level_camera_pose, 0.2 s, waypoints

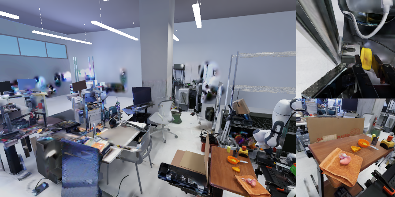R 1240 885 1170, 54 82 -20, -38 2 -92, 24. Camera 888, 0 22 98, 100 0 0
R810721543554582480462502408024

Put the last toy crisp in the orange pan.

R810724543553583482463503407024
